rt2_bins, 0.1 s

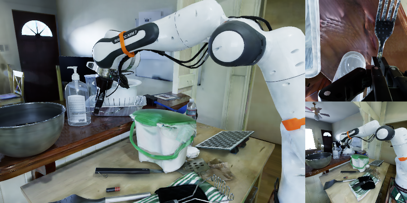R 738 166 239, 25 16 -96, -82 56 -11, 9. Camera 7 617 518, 64 -72 -27, -74 -67 2

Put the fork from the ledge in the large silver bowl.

0 128 128 128 128 128 128 255
